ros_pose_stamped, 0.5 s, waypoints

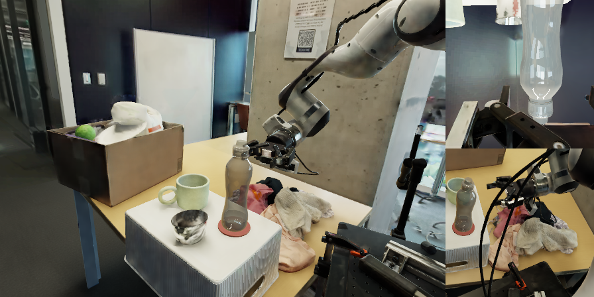R 574 -91 317, 12 98 -17, -99 12 2, 88. Camera 328 517 557, 48 -82 -30, -85 -52 5
pose: {position: {x: 0.5741, y: -0.0909, z: 0.3172}, orientation: {x: -0.502, y: 0.575, z: 0.433, w: 0.479}}
gripper: {position: 0.0881}

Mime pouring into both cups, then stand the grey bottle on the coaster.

pose: {position: {x: 0.5755, y: -0.0913, z: 0.3153}, orientation: {x: -0.503, y: 0.576, z: 0.430, w: 0.479}}
gripper: {position: 0.0886}
